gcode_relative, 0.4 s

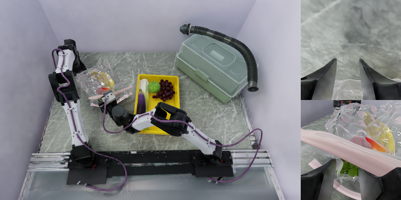R 304 254 102, 79 61 5, 61 -79 1, 38. L 510 427 42, 26 21 -94, 61 -79 -1, 40. Camera -206 22 942, 51 -2 -86, -2 -100 1

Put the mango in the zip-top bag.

T1 G91 G1 X1.4 Y-0.4 Z1.1 A0.2 B0.0 C0.0 S37.9
T2 G91 G1 X5.6 Y2.8 Z42.6 A2.6 B-3.5 C-0.8 S0.0
